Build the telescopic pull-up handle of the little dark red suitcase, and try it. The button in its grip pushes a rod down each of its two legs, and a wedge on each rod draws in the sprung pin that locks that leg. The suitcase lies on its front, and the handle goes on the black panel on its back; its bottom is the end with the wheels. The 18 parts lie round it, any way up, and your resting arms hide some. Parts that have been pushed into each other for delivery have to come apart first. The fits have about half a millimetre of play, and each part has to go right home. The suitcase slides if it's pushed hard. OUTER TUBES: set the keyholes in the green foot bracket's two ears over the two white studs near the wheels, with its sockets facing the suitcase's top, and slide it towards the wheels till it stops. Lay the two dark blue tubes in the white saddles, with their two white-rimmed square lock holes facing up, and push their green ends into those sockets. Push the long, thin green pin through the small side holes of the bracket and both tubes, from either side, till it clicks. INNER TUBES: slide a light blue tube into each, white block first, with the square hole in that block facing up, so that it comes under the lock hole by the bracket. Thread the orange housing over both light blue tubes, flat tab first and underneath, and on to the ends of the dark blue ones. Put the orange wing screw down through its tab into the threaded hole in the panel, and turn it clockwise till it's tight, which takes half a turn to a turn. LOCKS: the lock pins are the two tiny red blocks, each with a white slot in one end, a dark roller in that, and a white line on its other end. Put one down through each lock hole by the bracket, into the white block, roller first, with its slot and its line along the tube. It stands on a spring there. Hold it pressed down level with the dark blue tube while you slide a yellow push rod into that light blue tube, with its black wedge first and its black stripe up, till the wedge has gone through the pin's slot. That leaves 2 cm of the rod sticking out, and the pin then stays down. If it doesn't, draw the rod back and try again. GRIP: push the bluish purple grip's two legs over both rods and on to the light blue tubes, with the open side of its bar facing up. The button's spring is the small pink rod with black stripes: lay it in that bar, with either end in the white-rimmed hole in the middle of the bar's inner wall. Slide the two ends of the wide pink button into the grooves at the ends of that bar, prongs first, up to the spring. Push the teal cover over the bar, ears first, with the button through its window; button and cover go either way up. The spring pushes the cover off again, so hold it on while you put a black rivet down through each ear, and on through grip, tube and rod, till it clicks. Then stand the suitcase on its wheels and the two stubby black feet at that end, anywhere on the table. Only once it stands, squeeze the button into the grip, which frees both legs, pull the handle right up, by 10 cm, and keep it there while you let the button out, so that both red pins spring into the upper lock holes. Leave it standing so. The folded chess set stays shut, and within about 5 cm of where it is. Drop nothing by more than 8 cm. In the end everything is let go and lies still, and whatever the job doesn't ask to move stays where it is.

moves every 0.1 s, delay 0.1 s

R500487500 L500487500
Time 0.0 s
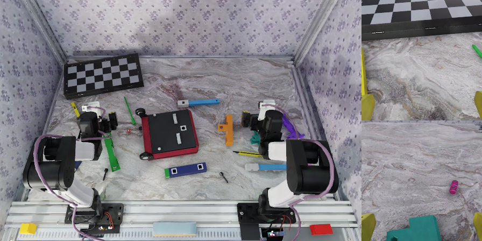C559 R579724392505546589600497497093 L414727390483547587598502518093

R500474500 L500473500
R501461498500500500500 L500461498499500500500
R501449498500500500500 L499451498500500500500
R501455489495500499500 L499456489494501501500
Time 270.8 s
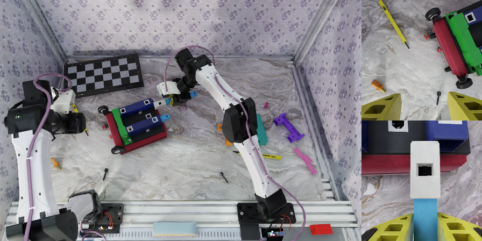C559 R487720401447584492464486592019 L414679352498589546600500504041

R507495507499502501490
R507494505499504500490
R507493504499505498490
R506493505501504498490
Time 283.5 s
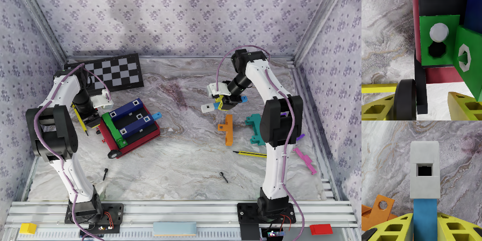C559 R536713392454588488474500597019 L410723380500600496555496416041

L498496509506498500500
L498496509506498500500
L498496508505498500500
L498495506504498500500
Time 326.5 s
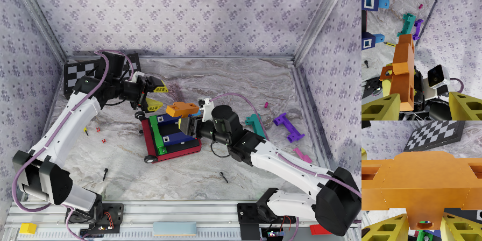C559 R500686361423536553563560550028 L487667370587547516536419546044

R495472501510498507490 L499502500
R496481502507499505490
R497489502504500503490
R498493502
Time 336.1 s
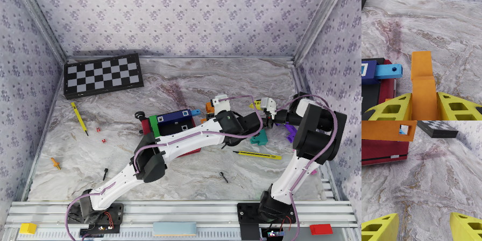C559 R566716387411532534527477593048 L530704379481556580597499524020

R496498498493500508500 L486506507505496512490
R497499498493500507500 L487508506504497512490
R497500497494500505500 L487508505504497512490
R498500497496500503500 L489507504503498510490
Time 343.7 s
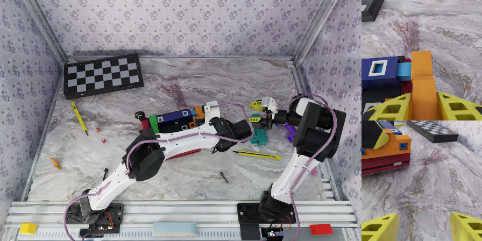C559 R565715386409527532529485595048 L519713379471551581596509528020

hold
hold
hold
hold
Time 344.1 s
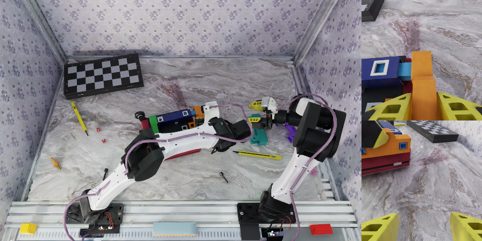C559 R565715386409527532529485595048 L519713379471551581596509528020

L499500500
L498500500501500499490
L497500499
L497499500
L497499500501500498490
L497500500
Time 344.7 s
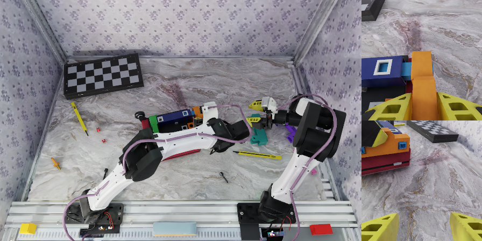C559 R565715386409527532529485595048 L518713379472551581596508528020

L497499500501500498490
L499499500501500497490
L499499500
L499499500501501497490
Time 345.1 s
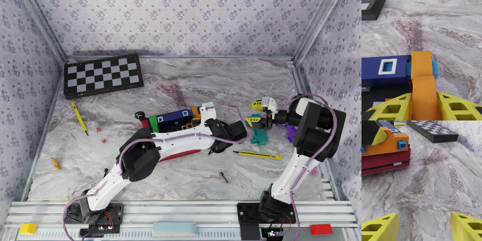C559 R565715386409527532529485595048 L516713378472551581596506528020

L498499500501501497490
L498499501
hold
L502499502
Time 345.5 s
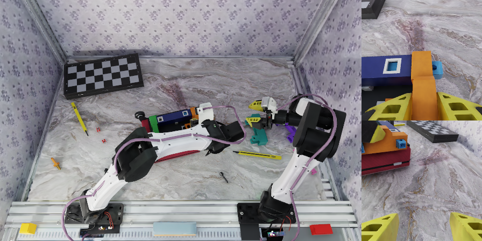C559 R565715386409527532529485595048 L515713378474552582596504528020

L502500501
hold
hold
hold
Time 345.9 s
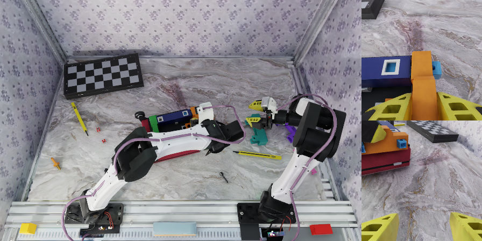C559 R565715386409527532529485595048 L515713378475551582596503528020

hold
hold
L499500500
L498500499
L497500499
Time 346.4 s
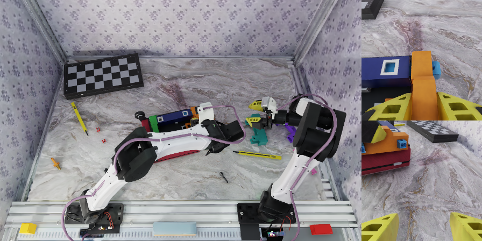C559 R565715386409527532529485595048 L515713378475551582596503528020

L497499499
L497499499
L497500499
L496500499500500499490
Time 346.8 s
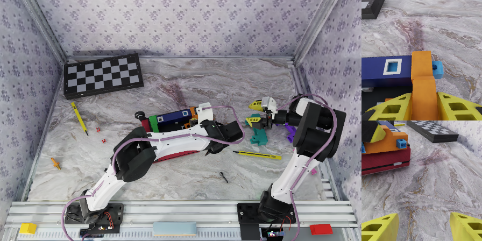C559 R565715386409527532529485595048 L515713378475551582596503528020

L496500499
L497500499
L497500500
hold
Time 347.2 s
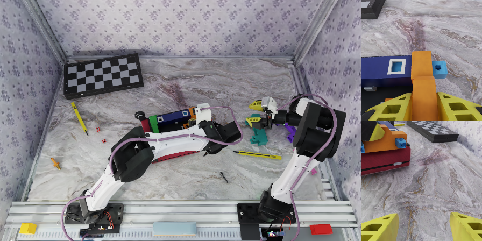C559 R565715386409527532529485595048 L514713377475551582596502527020

hold
hold
hold
L498500499
L496500499
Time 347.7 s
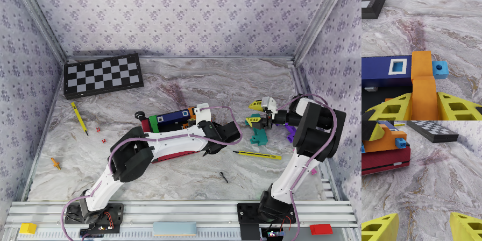C559 R565715386409527532529485595048 L513713377475552582596502527020

L492501498
L490501499500500502490
L493501499
L496501500
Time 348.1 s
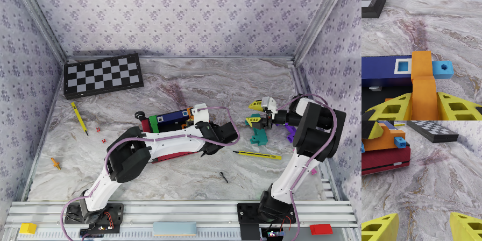C559 R565715386409527532529485595048 L511713377476552582596501527020

L497501500
L497501500
L497501500
L497501500
L497501501
L498501501
L498501501
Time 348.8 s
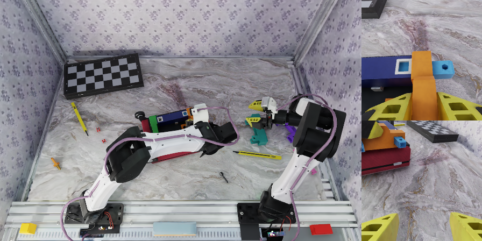C559 R565715386409527532529485595048 L511713377476552582596502527020

L498501501
L498501501
L498501500
L498501500
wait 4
L498501500500499501514
L498501500500499501513
L499501500500499501510
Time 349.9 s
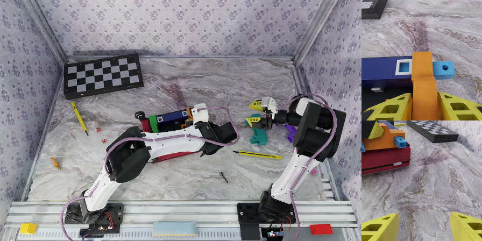C559 R565715386409527532529485595048 L510712378474550583596503528031

L502503498
L505503497
L505503497
L505489497
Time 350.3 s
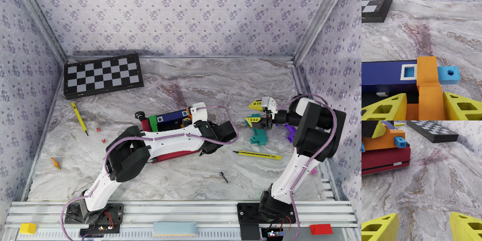C559 R565715386409527532529485595048 L509712378473550583596504529031

L504475498
L494464501494500495520
L483459502490499491520
L462457504484499485511
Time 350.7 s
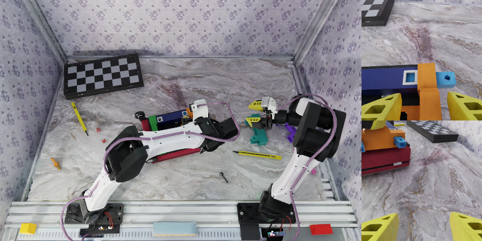C559 R565715386409527532529485595048 L509707378473552581596505529046

L447452508481499478500
L435455505483502477500
L432464499485505478500
L438476493489509482500
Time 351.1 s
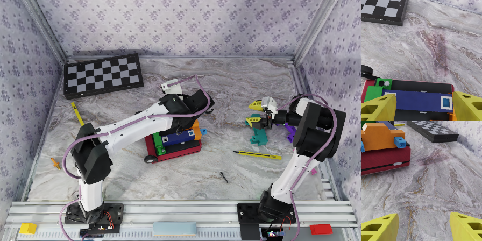C559 R565715386409527532529485595048 L487690381479566572593491536051

L444481492494511483500
L446485490500511486500
L446484489504510487500
L446487487508509490500
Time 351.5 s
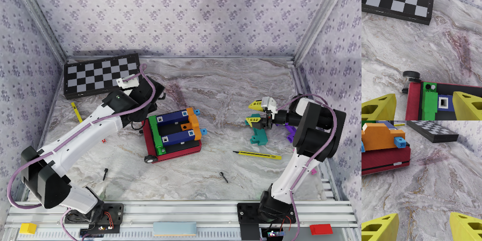C559 R565715386409527532529485595048 L460685376486574566591483538051

L446490487510508493500
L446498484510507497500
L447502484511505500500
L450508482510504502500
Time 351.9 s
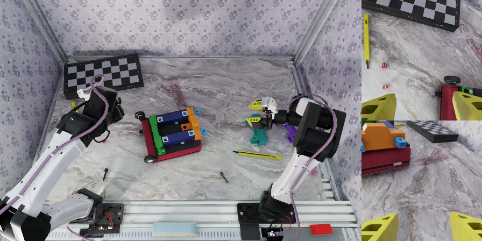C559 R565715386409527532529485595048 L434686367485572568589479541051

L451512482510503504500
L456516483509503505500
L460518485508503506500
L466520487507503506500
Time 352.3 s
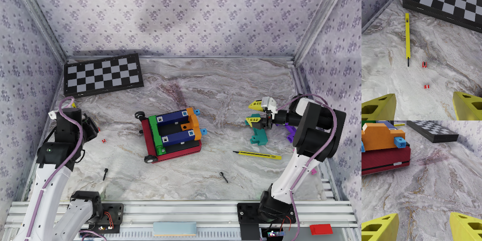C559 R565715386409527532529485595048 L410696352473570566585485551051

L468520489506503507500
L470522490506502508500
L470523491505502508500
L470526491504501508500
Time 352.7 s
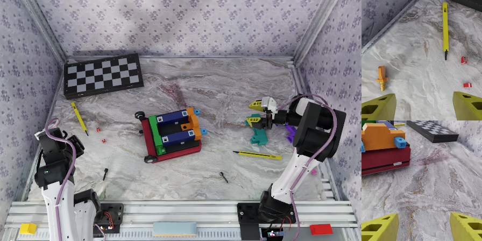C559 R565715386409527532529485595048 L397707342463571559579491561051

L469527491504500509500
L472524495504501510500
L473521498504502510500
L477513509506505510500
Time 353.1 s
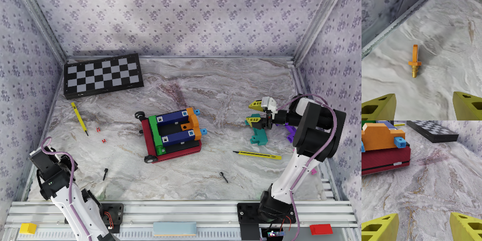C559 R565715386409527532529485595048 L388723331454575547571498571051

L480508518508506509500
L485502526509508508500
L487497528510508508500
L489489527511508508500
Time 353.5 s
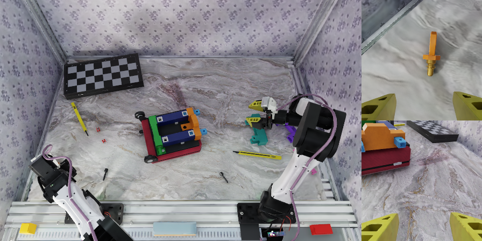C559 R565715386409527532529485595048 L384732329453577543569502572051

L491484524512507508500
L493483522511507507500
L495485520510507506500
L497487519509507506500
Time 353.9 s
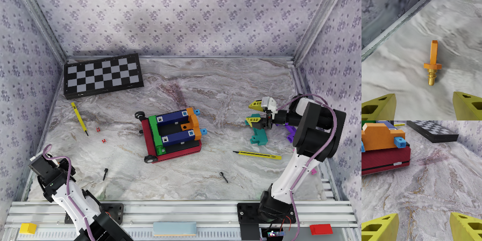C559 R565715386409527532529485595048 L382732331451575545570502572051

L497488518509507505500
L498488516508506505500
L497488513507505504500
L497490509505503503500
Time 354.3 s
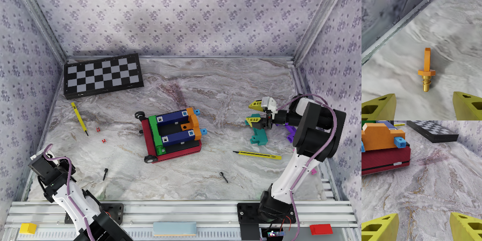C559 R565715386409527532529485595048 L382731333451572550572501569051

L497493506503502503500
L498496503
L498498501
hold
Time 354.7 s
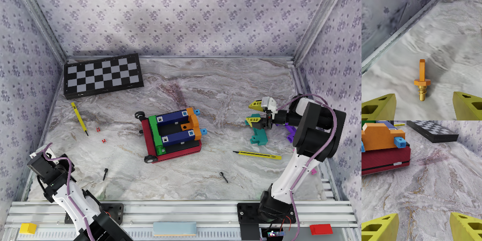C559 R565715386409527532529485595048 L381729336451568554574500567051

hold
L500501498
L500501498
L500501498
L500501498
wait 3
L498508500500500499500
L495515502500502499500
L494517504
L493514507501503500500
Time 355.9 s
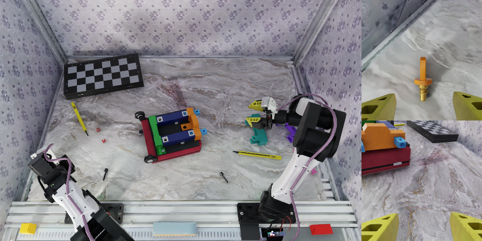C559 R565715386409527532529485595048 L381732335452570553575500567051

L492504511503504503500
L492500511505503504500
L493499510505502503500
L494500509504502502500
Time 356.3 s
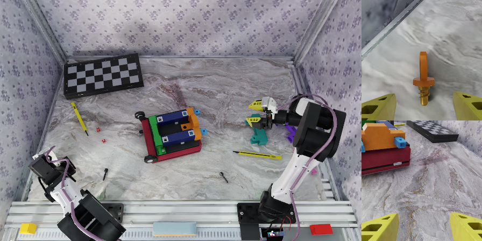C559 R565715386409527532529485595048 L380737336454571553576501565051

L494500508503501502500
L495501508503501502500
L496502507503501502500
L496502507503501502500
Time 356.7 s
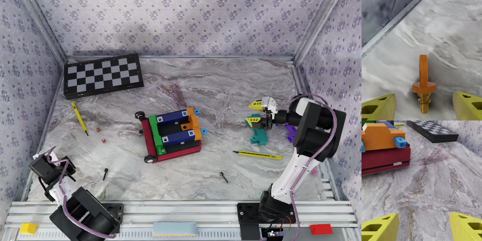C559 R565715386409527532529485595048 L379739337454571554576501564051

L495501506503500502500
L495500506503500501500
L496499506503500501500
L498499504
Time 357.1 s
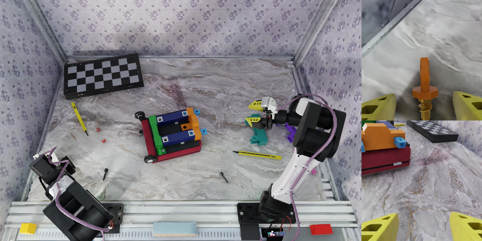C559 R565715386409527532529485595048 L378740338454570554576501564051

L499499503
L500500502
L500500503
L500500502
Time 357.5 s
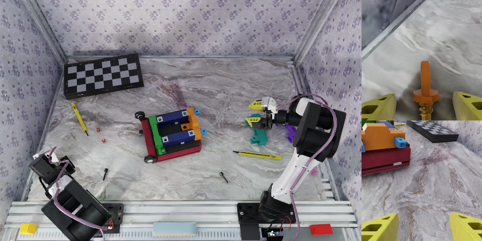C559 R565715386409527532529485595048 L378740338453570554576501564051

L500499502
hold
hold
hold
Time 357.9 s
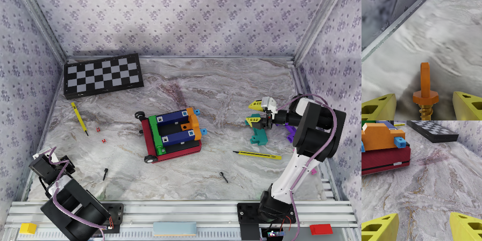C559 R565715386409527532529485595048 L378739339453569555577501564051

hold
hold
hold
hold
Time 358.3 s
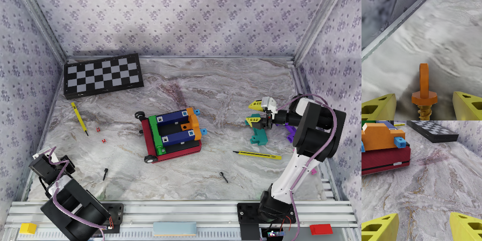C559 R565715386409527532529485595048 L378739339453569556577500564051

hold
L500501500500500500460
L500501500500500500460
L500500500500500500477
L500500500500500500489
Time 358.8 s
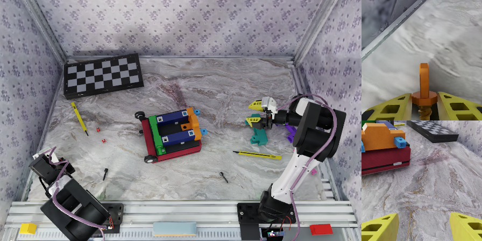C559 R565715386409527532529485595048 L378739339453569556577500564021

L500500500499500500489
L500500500499500500489
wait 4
R486500500496495495460 L500494499
R472501500493490489460 L499487499
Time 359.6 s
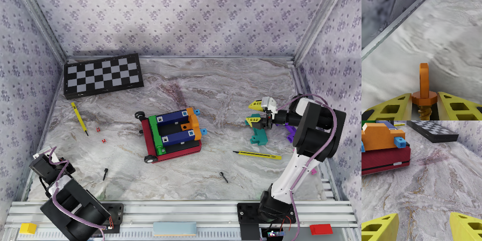C559 R565716386409528532529485595038 L378739339454569556577500564021

R455503498489483480472 L499480499
R444504495485480473493 L497474501
R442506489484480466500 L497476500
R445508485485482462500 L499482499
